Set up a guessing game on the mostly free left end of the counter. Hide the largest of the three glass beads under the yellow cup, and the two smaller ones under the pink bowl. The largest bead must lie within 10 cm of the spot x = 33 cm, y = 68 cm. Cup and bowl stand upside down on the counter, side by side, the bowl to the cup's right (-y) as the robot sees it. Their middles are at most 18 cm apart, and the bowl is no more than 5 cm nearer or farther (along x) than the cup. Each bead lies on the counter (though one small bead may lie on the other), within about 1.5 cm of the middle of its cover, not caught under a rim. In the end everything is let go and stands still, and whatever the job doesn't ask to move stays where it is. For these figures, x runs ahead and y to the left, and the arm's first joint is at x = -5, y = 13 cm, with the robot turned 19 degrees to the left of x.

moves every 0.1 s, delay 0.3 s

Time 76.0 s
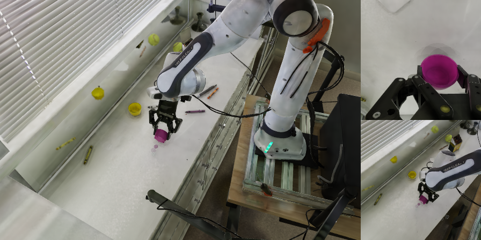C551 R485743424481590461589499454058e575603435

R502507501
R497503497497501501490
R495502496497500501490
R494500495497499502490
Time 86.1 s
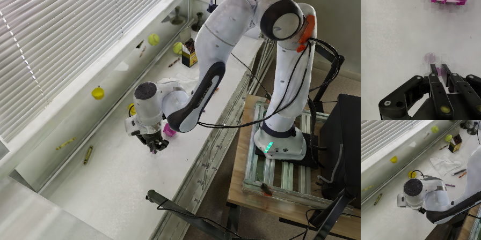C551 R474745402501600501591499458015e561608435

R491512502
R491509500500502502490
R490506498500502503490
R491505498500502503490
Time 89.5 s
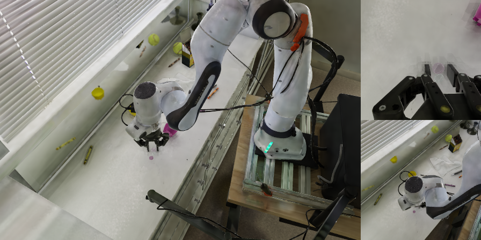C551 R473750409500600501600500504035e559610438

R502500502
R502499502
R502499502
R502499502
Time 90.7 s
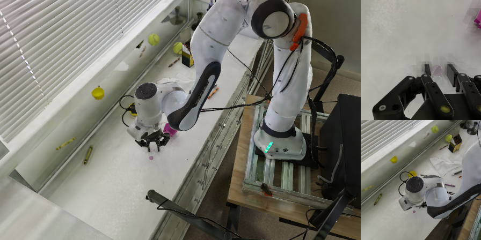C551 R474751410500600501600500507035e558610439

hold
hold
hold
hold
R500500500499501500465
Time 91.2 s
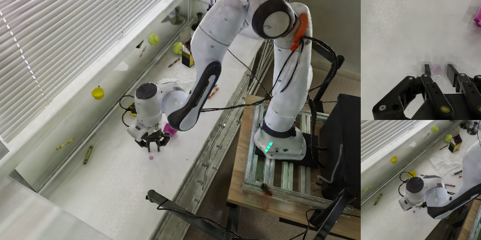C551 R474750410500600501600500507035e559610439

R500500500499501500465
R500500500499501500468
R500500499499500500478
R500500498500500500481
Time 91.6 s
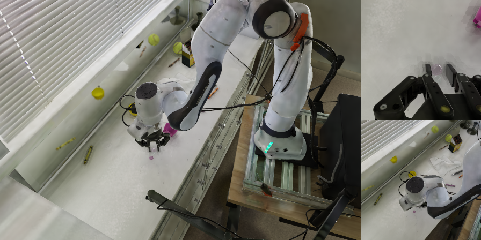C551 R474750410500600501600500507022e559610439

R500500499500500500481
R500500499500500500481
hold
hold
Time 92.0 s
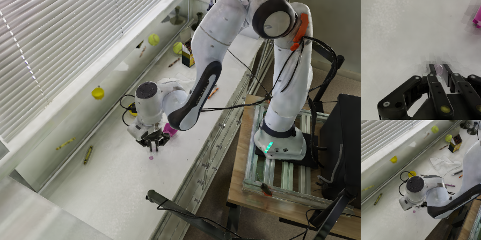C551 R474750410500600500600500506019e559610439

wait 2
R500496499
R499493499
R495487492500504500490
R491483485500508499490
R481485470501517499490
R473489457501524498490
R465494446501530498490
R460501442501533497490
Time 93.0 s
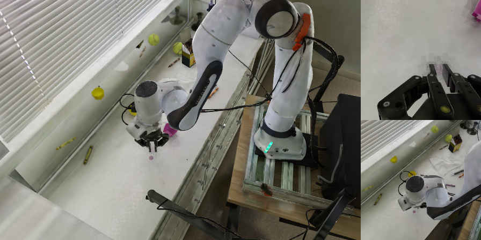C551 R472747406499600499600501500019e559610437

R457507443501534497490
R455512446501534496490
R460518458502529496490
R465522468503524497490
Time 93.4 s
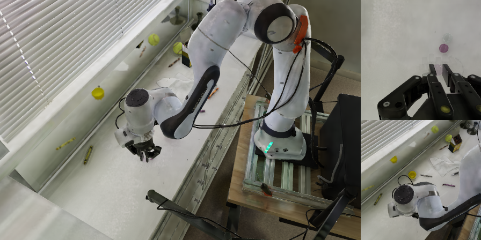C551 R464742388498600498595502470019e555612432

R474526484504516497490
R481527496504510498490
R487523504504505498490
R490519507504503498490
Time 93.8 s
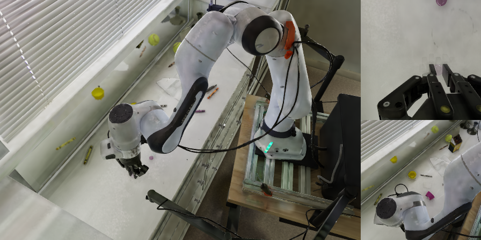C551 R456744375499600496585499448019e546619428

R491514507504502499490
R492511506505502499490
R493509505505502499490
R493509505505502499490
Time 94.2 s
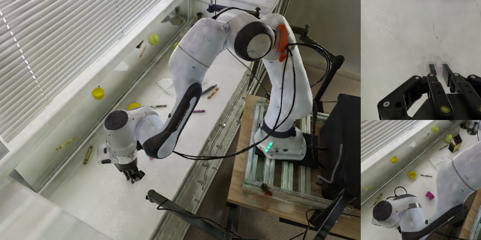C551 R454748374500600496584498445019e543622427

R494510506505501499490
R494510507505501499490
R495509505504501499490
R496507503
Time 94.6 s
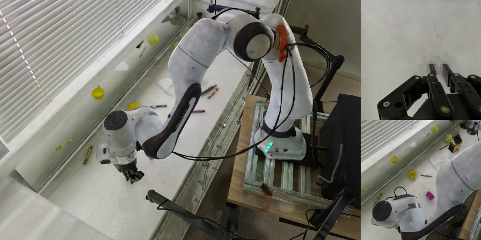C551 R454748374500600497583499445019e542622427

R498503501
hold
hold
R502501501
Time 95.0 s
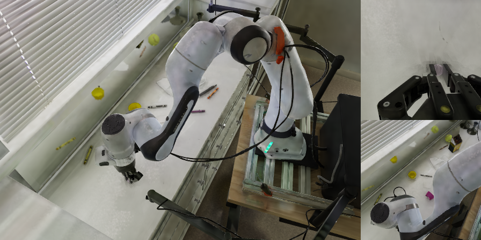C551 R452750375501600500583500444019e541624426

R502501501
R502501501
R502501501
R502501501
R502501501
R502501501
R502501500
R502500500499500500540
R502500501499500500540
R502500500499500500540
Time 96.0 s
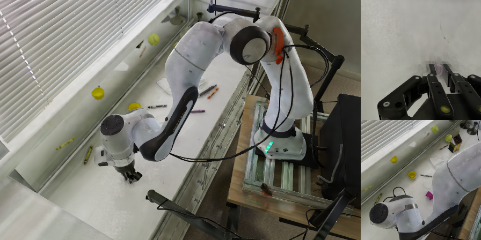C551 R452750375501600501583500444019e541624426

R500498499499500500540
R499492499500500500540
R499487500500500500540
R506478510505500497533
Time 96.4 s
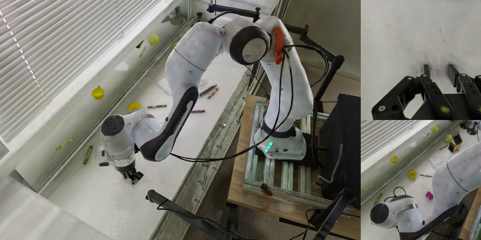C551 R453751376501600501583499444046e541624426

R514470520511499493525
R525468536520499487516
R531468547527498484507
R535471554531498482500
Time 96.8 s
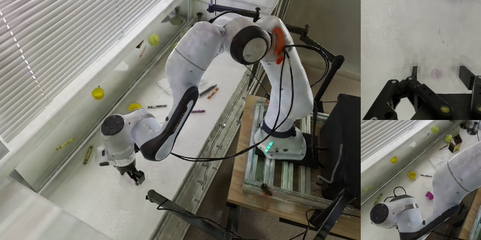C551 R455749378504600504583499444081e541623426

R536475556533498481500
R536477556533498480500
R535478556534498480500
R532481553533499480500
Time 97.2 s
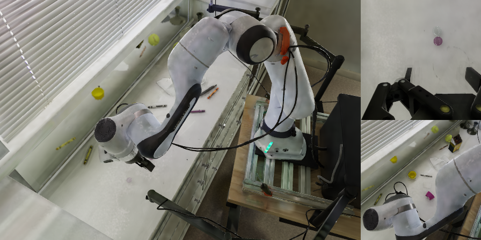C551 R467742394522592532584499446088e543622423

R530483551532499481500
R522488539525499485500
R515490528519499488500
R506492514512500493500
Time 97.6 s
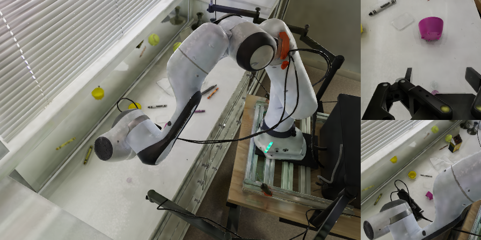C551 R479736412538569561585499448088e542624419

R500493505507500497500
R497493499504501499500
R496494497
R496494496
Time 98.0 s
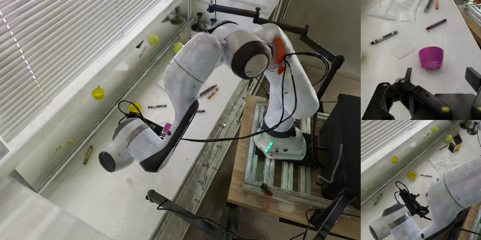C551 R484735420544556571586499448088e540627416

R496495496
R496497496
R497499497
hold
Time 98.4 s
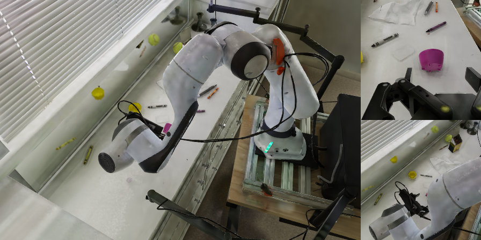C551 R484734420544554571585499448088e539628416

hold
hold
hold
hold
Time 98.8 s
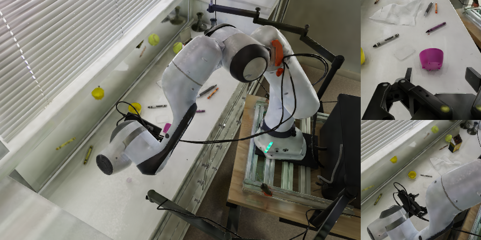C551 R483734419544554572585500448088e538629415

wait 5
R503502503
R504505506
R509512514
R513519521499499500500
R516526527
R518529529
R518526527
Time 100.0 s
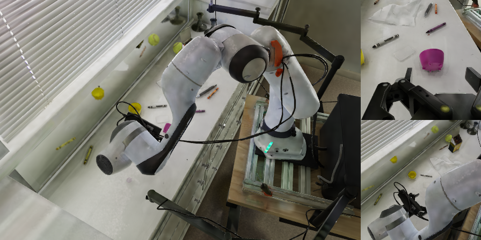C551 R484735421545553572585499447088e538629416

R517522524498498502500
R513515517498498502500
R510510512498498502500
R507505507498498502500
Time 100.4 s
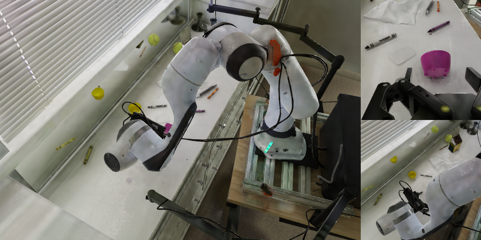C551 R488743429546552572585499447088e538629418

R505502504498499503500
R504501503498499503500
R503501503497499503500
R503502503497499502500
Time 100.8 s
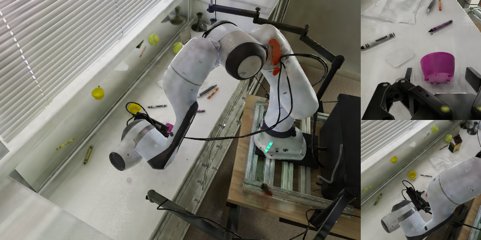C551 R490745431545551573585499448088e538629419

R503502503498499502500
R503501503
R502500502
hold
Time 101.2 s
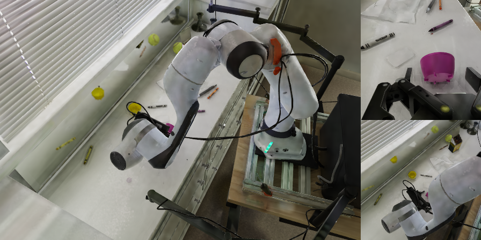C551 R490745431544553573586499448088e538628419

hold
hold
hold
R499501499500500500460
